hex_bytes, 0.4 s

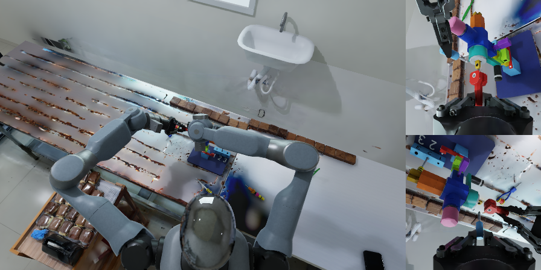R -15 959 717, -7 75 66, -100 -3 -7, 12. L -70 1034 741, 70 65 30, -33 66 -67, 14. Camera 1229, 1 83 56, 100 -2 0

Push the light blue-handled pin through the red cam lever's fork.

800805802800800800FFF85F7FD83985F7D1834FFF
